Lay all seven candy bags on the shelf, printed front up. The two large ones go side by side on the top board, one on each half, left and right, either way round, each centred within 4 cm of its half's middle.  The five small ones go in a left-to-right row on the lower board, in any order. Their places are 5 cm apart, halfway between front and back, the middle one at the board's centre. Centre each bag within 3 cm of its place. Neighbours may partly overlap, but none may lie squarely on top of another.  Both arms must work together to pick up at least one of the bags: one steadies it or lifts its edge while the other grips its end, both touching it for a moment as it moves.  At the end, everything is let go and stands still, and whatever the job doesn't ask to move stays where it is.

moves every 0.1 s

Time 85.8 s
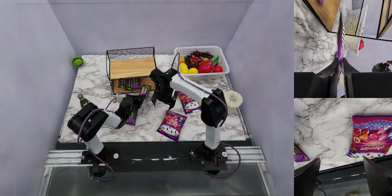C559 R523715359505600508595498468079 L493717384529529591509404528008

R500491506510488499500 L488498576508463495493
R501490507509492499500 L485501566507471496493
R502489506508495500500 L483508553504481497493
R502489506507496500500 L482514545501488498493
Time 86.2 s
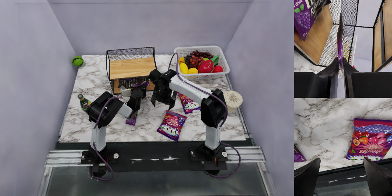C559 R523715360505599511596498473079 L495719404507522597501402522008

R502489505506496500500 L480524529495492499493
R501488505506496500500 L484530514490495500493
R501489504505497500500 L491531499486498500493
R500492503504498501500 L495533493483499500493
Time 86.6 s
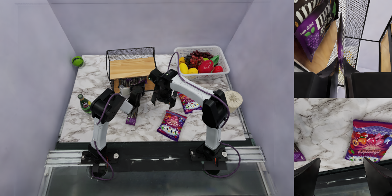C559 R523713360505599515597499476079 L491724410502527596499404527008

R500496502 L494532491483499501493
R499499502 L494530490484500501493
L494526490486500502519
R500502500 L494523489488500502519
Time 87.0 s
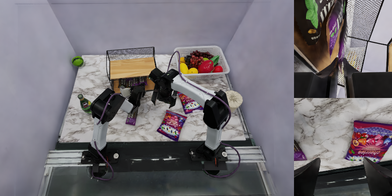C559 R523712361504599517597500477079 L492728409502535594497406535016

R500502500 L494520479486500503517
R500502500 L496511470486500501500
R500502500 L497508465485500501500
R500502500 L496510461485500502500
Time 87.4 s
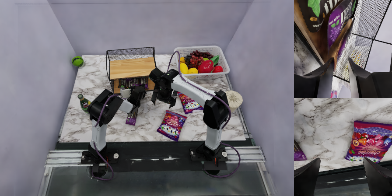C559 R523712361504599517597500477079 L493728405503541591497409542025

R500502500 L493515468487500503500
R500502500 L489520476489499504500
L487520483491498504500
R500502500 L487516486493498503500
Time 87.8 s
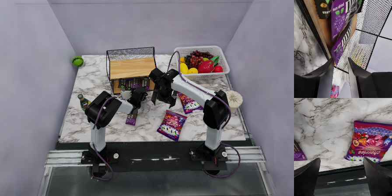C559 R523712361504599517597500477079 L494729401504546589497411546025

L488514487494498503500
L489513487494499503500
R499502499 L490510489495499503500
R499502499 L494505493497499502500
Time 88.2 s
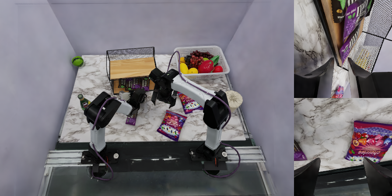C559 R523712361504599517597500477079 L491732398502550586499414550025

L497501498
hold
hold
hold
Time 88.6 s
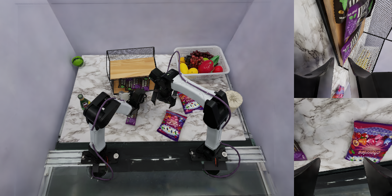C559 R523712361504599517597500477079 L491732398502551586499414551025

hold
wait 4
L504500504502500500500
L508500507504500500500
L511500510505500499500
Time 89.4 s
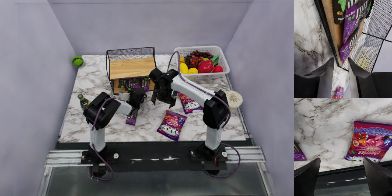C559 R523712361504599517597500477079 L491732398501550587499414550025

L514501512506501499500
L512499512505501499474
L511494512505501499474
L509491511504501499484
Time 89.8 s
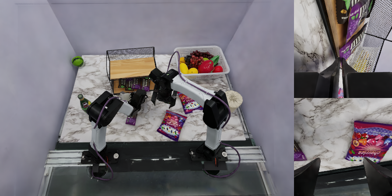C559 R523712361504599516597500477079 L492733399501548588498412548004

L508495509503501500500
L506494512504499500500
L504493516506497500500
L502493518507495500498
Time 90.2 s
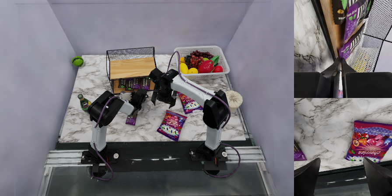C559 R523712361504599516597500477079 L492733401499547588497412547003

L499493519507494500498
L498493520506493500498
L497494521505493500498
L498494517504495499498
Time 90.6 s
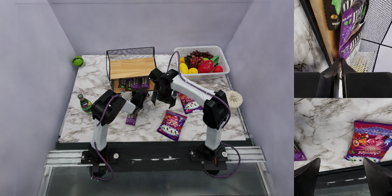C559 R523712361504599516597500477079 L492733405494543590496410543003

L499495512503497499498
L498496508502498499524
L499496506502498499524
L499496506502498499520
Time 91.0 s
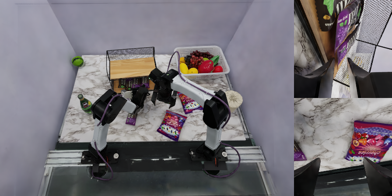C559 R523712361504599516597500477079 L492731406493541591495409541024

L499501503
L500502492496503500500
L500502481492506499500
L501502474490508499500
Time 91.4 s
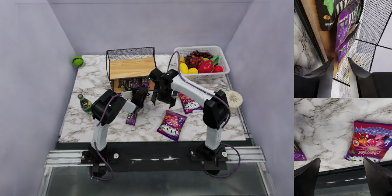C559 R523712361504599516597500477079 L492731404494543590496410543025

L501503469489509499500
L502503478491507499500
L503506484493505499500
L503508489495504499500
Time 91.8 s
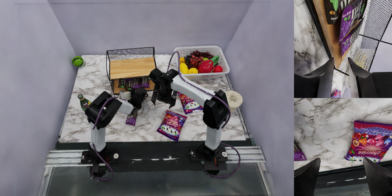C559 R523712361504599516597500477079 L491730400497548588497412548025

L502507491496503499500
L502505492497502499500
L502503494497502499500
L502502495498502499500
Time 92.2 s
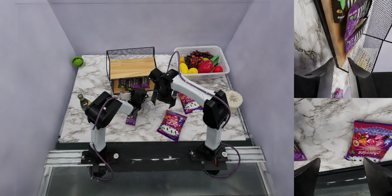C559 R523712361504599516597500477079 L492732398499550587498413550025

L501500497
hold
hold
hold
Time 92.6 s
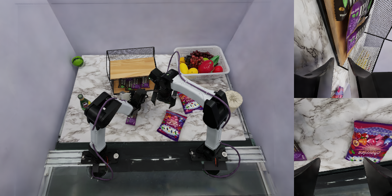C559 R523712361504599516597500477079 L492732398500551586498414551025

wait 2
R509500501 L505499506502500500500
R518500501 L510498512504501500500
R526499501 L513498518507501500500
R531493503 L515498524509501500500
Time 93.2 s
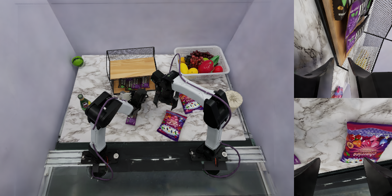C559 R528716360507599513597496475079 L493732399501549587498413549025

R528487505504498503500 L513499527509501500500
R524485505504496503500 L510497528510501501500
R514488504504495502500 L506494527508500501500
R507491503503495502500 L505493527507500501500
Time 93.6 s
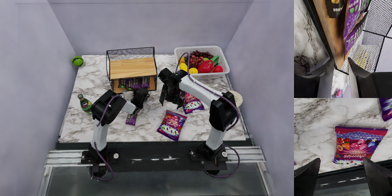C559 R535714361506599514597498474079 L496733403503545589499411545025

R502493502503496502500 L501494522505499501500
R501492501503497502500 L499494520505499500500
R501491502503497502500 L498495517504499500474
R501490502503497502500 L498495517504499500474
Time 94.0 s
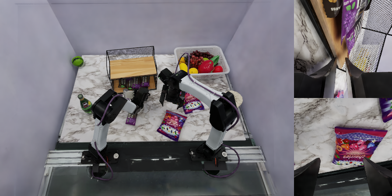C559 R535714361506599515597498476079 L497734404503545589500411545008

R501491502502498502500 L498493517505498499484
R501494501 L498490517505498499500
R500497501 L503493513504497499500
L509500505501497501500
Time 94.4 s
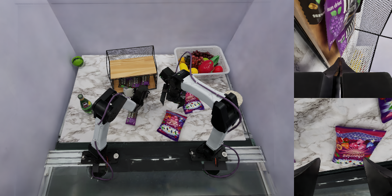C559 R535712361504599516597500477079 L497731409502541591497409541000

L514504499500497502500
L518506495499496502500
L519508492497496502500
L519510490496496501500
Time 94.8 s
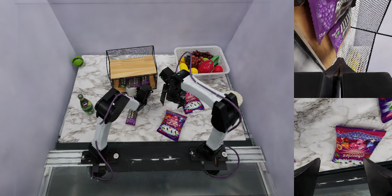C559 R535712361504599516597500477079 L501729411500538592496408538000

L511511491496497501500
L504512492496497502500
L500514492496498502524
L501513492496499502524
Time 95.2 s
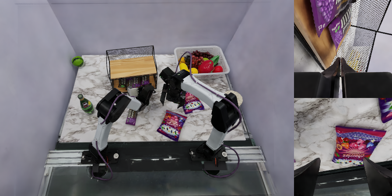C559 R535712361504599516597500477079 L503729410498539592495408538012

L502511491496499502521
L502511491496499502500
L503510481495502502500
L504508472494505501500
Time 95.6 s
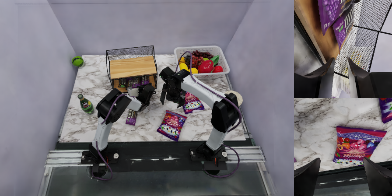C559 R535712361503599517597500477079 L503730409497540592496408540023

L503507466493506501500
L502505463493507501500
L502502472494506501500
L502502480495505500500
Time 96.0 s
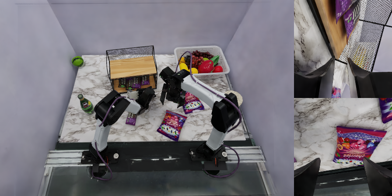C559 R535712361503599517597500477079 L503731403500543590498410543023

L502503486496503500500
L501504487496503500500
L501503488497502500500
L501502488497502500500
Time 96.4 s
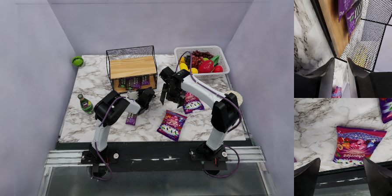C559 R535712361503599517597500477079 L503732401501545589499411545023

L501501490498502500500
L501500493
L501500497
hold
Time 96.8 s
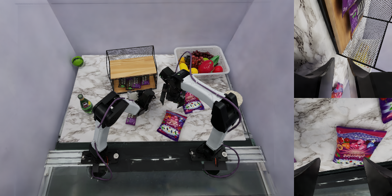C559 R535712361504599516597500477079 L504732399503546589499411546023

hold
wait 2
L497499503498500503494
L493497506496501506494
L490494509493502510488
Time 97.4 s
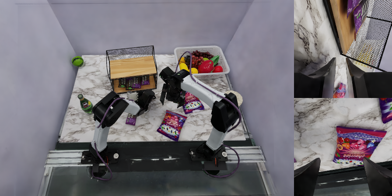C559 R535712361504599516597500477079 L503733398502549587503413549017

L489488514493502512492
L486483521493502513490
L482485522492502514495
L479494524492502514491
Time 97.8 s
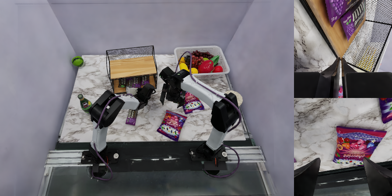C559 R535712361504599516597500477079 L501729402499555583511417555001

L478499525492502513500
L481504523495502509500
L485510521496502507500
L491516513497502505500
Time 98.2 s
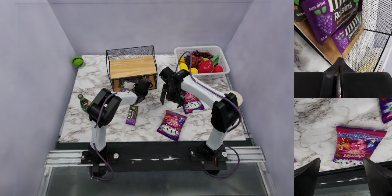C559 R535712361504599516597500477079 L496728407496559581517421558000

L496519508498501504500
L498518505499501503500
L498515504
L499514501
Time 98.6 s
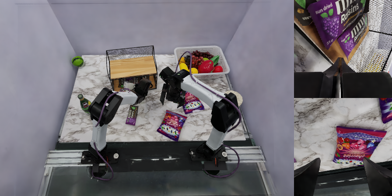C559 R535712361504599516597500477079 L496731407496560580518421559000

L498516499
L498519495
L497520495
L499518494
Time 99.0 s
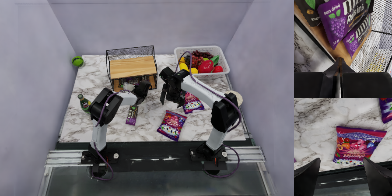C559 R535712361504599516597500477079 L495733406496560580518422559000

L500516494
L500513493
L499512492499499503500
L497502492499499503500
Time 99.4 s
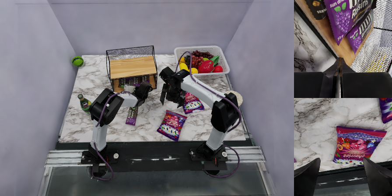C559 R535712361504599516597500477079 L496734404497559580519421559000

L496491494499498503500
L494483497500498502500
L494475500501497502500
L495480502501497501500
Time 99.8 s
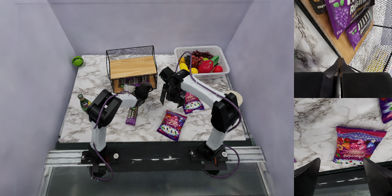C559 R535712361504599516597500477079 L496731402497561579520422560000

L496488503501497502500
L498493505501498501500
L499493507502498501500
L499491508503498501500
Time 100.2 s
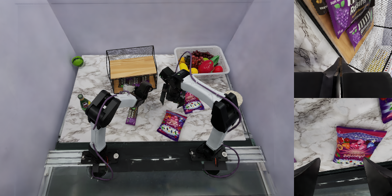C559 R535712361504599516597500477079 L495731401496562579520424561000

L500491508503498500500
L500491507503498500500
L500493506
L499497504
